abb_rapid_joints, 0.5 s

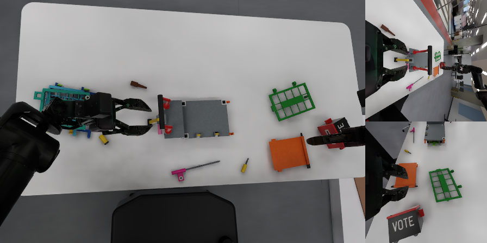R joints -47 -68 53 -82 -91 76 4, 360 -383 65, -1 33 -94, 12 -94 -33, 27. L joints -40 56 -64 -78 37 -12 -57, 428 155 96, 4 -86 -50, -100 -5 1, 41. Camera 300 194 843, 15 -18 -97, -3 -98 18
T_ROB_R: MoveAbsJ [-47.1,-67.8,53.5,-82.4,-91.5,75.9,3.7], vmax, fine, tool0;
T_ROB_R: g_MoveTo 27.5;
T_ROB_L: MoveAbsJ [-40.2,56.2,-64.1,-78.2,37.0,-11.6,-57.2], vmax, fine, tool0;
T_ROB_L: g_MoveTo 40.6;

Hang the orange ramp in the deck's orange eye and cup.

T_ROB_R: MoveAbsJ [-51.5,-67.0,58.6,-80.0,-85.2,76.5,10.8], vmax, fine, tool0;
T_ROB_R: g_MoveTo 28.0;
T_ROB_L: g_MoveTo 41.5;
